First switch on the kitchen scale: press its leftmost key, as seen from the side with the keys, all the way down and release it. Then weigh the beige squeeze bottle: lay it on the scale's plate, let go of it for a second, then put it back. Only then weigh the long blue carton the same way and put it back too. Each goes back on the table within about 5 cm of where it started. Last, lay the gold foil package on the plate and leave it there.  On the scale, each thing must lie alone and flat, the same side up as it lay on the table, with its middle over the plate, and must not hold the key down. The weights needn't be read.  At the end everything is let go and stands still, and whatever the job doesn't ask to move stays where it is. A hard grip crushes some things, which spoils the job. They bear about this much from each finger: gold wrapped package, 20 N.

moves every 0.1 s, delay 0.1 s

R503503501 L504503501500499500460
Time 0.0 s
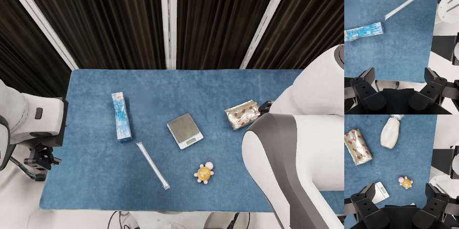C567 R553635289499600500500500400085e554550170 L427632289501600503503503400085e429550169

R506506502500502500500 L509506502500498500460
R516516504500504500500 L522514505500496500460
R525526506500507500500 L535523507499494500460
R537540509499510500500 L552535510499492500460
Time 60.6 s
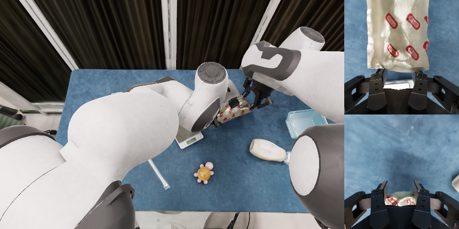C567 R567690345479597492539501408043e559560256 L529694330512599505539500408043e461566253

R415497467 L433484471502499495500
R416499468 L435486472502500496500
R423500471 L443488473502500496500
R430502474 L449490476503500496500
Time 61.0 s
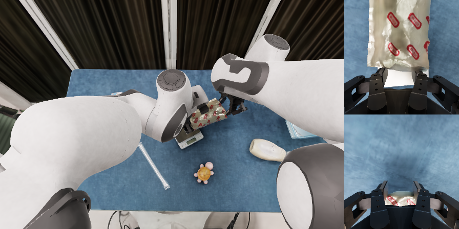C567 R544691339479597491540500408043e553557252 L506695325513599504539499408043e451558248

R443501479 L463490479503500496500
R453501482 L473490482503500497500
R466499487 L486489487502500497500
R475498491499501503500 L496488491502500497500
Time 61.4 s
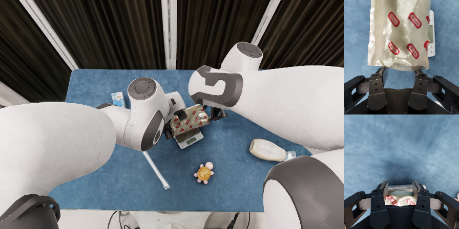C567 R529693335480598491540499408043e548556251 L491696321514599505539499408043e445555245

R482497496499501503500 L502488496502500497500
R484498499499501503500 L505489499503500498500
R485498499 L506489498503500498500
R485498499 L506489498502500498500
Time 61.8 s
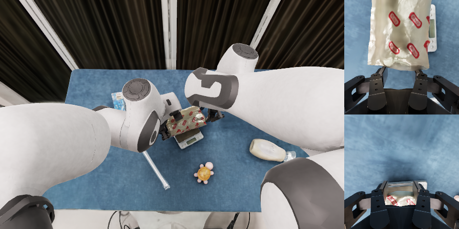C567 R527693334480598491540499408043e548556251 L489696320514599505539499408043e444554245

R485498499 L506489497502500498500
R485498499 L506489497502500498500
R485498499 L506489497502500498500
R485498499 L506489497502500498500
R485498499 L506489497502500498500
R485498499 L506489497502500498500
R485498499 L507489497502500498500
R485498499 L507489497502500498500
R485498499 L506489497502500498500
R485498499 L506489497502500498500
R485498499 L507489497502500498500
R485501499 L507492497502500498500
R485504499 L507496497502500498500
R485512499 L507503497502500498500
R485519499 L507510497502500498500
R485523499 L507515497
R485524499 L507519497
R485520500 L508518498
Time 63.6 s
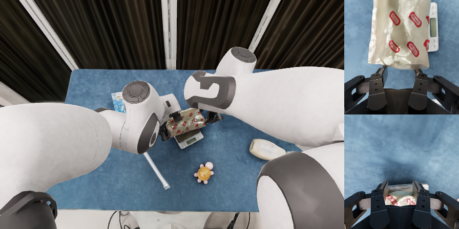C567 R527698334480598491539499408043e547558253 L488698320514599505540499408043e444555246

R486515501500499503500 L508515499
R486509502500499503500 L509509499
R486505503501499503500 L509505500
R486502504501499503500 L509501501
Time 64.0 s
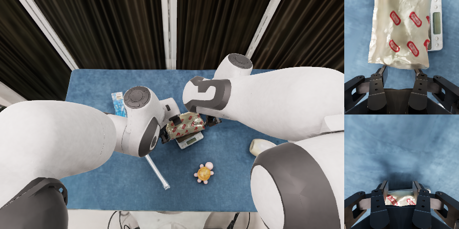C567 R527703333481598490538498408043e547560256 L488703320514599505540499408043e445557249

R486500504501499503500 L510499501
R489499504500499504500 L507499499
R491499505500499504500 L505498498
R497498507500498504500 L499497496
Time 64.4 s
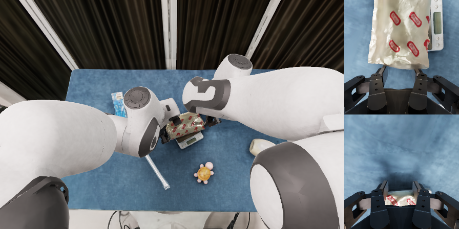C567 R527703333481598490538499407043e547560256 L488704320514599506540500408043e445557249

R503497510500498503500 L493497493
R507497511500498503500 L488496490
R510496512500498503500 L484497487
R510492512500498503500 L483492485
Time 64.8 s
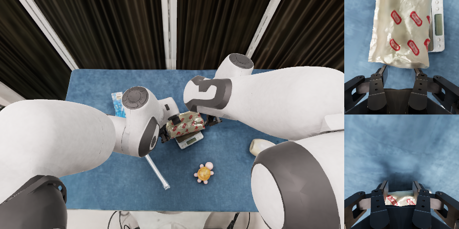C567 R527703334480598490537499407043e547560256 L488703321516598507540500408043e445557249

R510487512501498503500 L484487484
R510475512501498503500 L484475483
R510465512501498503500 L483463481
R512451511501497502500 L481451478
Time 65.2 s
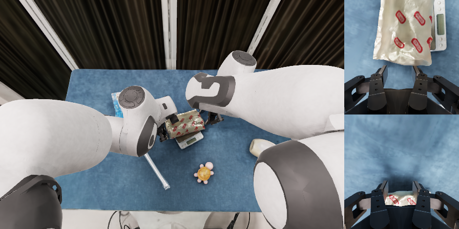C567 R528701335479597490537498407043e548559255 L487701322517598508540501408043e443556248

R514441510501497502500 L479443476
R513441508502497501500 L479443475
R513444506 L480447475
R512461504 L482464475
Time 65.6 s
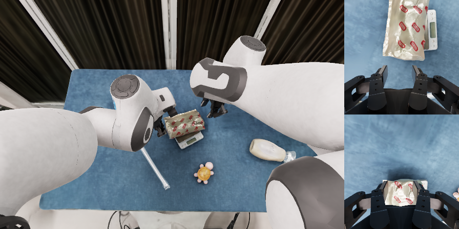C567 R529688337477597490538499407043e549555250 L486687322517598509540501408043e440550239

R512476502 L484480475498501502500
R512488502 L485494476497501502500
R512495501 L486502477497500502500
R512496501 L486503479496500501500
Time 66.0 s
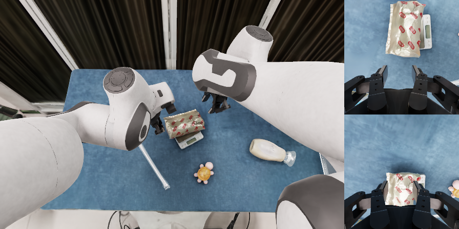C567 R529680337476597491539501408043e550553245 L485679321517598510540502408043e439547231

R512496502 L486502480497500501500
R510496502 L488500483
R506496502 L491497488
R502495502 L495495493
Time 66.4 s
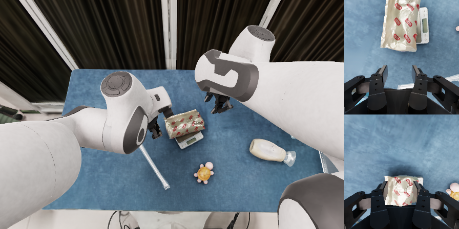C567 R532681337478597491539500408043e550553245 L482681317516598507540500408043e438547230

R499496502 L499495497
R498497502 L501497500
R498498501 L502500502
L501502502
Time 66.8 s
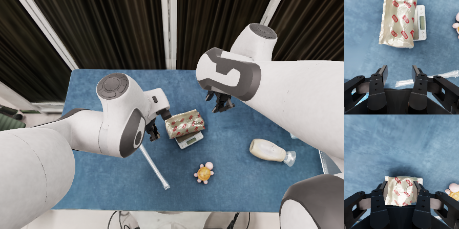C567 R532679338478597491539500408043e551552245 L481679315516598507540500408043e438546227

L501503502
L501503502
L501503502
L501503502
L501503502
L501503502
L501503502
L501503502
L501503502
L501503502
L501501503
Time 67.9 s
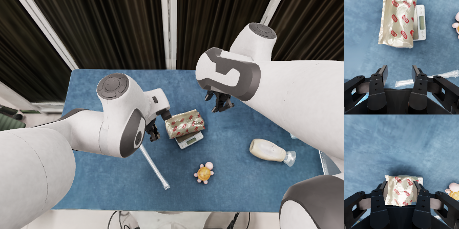C567 R532679338478597491540500408043e550552245 L481680315516598507539500408043e438546227

L501500503
L501499504
L501499503
hold
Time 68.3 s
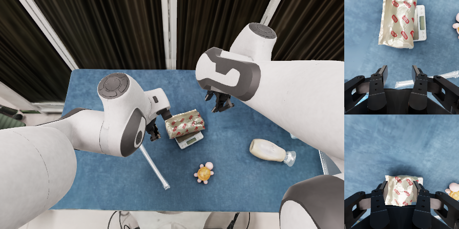C567 R532679338478597491540500408043e550552245 L481680316516598507539500408043e438546228

hold
hold
hold
hold
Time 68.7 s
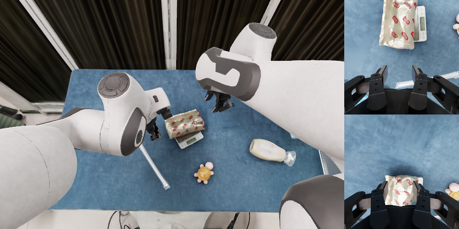C567 R532679338478597491540500408043e550552245 L482680316516598507539500408043e438546228

hold
hold
hold
hold
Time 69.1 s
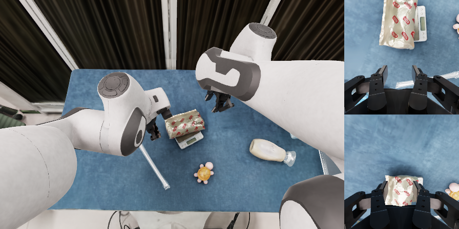C567 R532679338478597491540500408043e550552245 L482680316516598507540500408043e438546228

hold
hold
hold
hold
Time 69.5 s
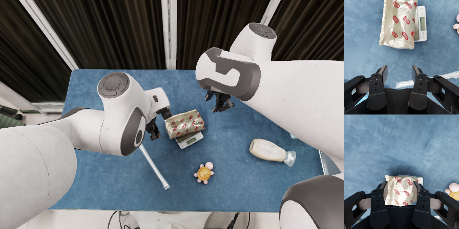C567 R532679338478597491540500408043e550552245 L481680316516598507540500408043e438546228

done
